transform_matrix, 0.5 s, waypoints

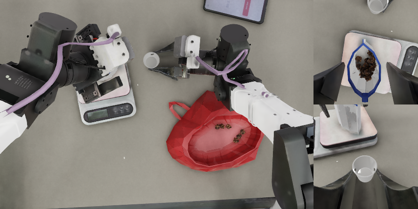R 425 -50 25, 7 98 -17, 100 -7 3, 34. L 397 73 76, 27 -58 -77, -91 -42 0, 79. Camera 302 0 706, 2 -9 -100, 2 -100 9
right matrix: -0.015 0.997 0.074 0.425 0.169 -0.071 0.983 -0.050 0.985 0.028 -0.168 0.025; gripper: 0.034
left matrix: 0.321 -0.907 0.271 0.397 -0.698 -0.420 -0.580 0.073 0.640 -0.003 -0.768 0.076; gripper: 0.079

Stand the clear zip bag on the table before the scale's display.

right matrix: 0.006 0.999 0.043 0.421 0.161 -0.044 0.986 -0.053 0.987 0.001 -0.161 0.025; gripper: 0.025
left matrix: 0.321 -0.906 0.274 0.398 -0.694 -0.422 -0.583 0.073 0.645 -0.003 -0.765 0.075; gripper: 0.078
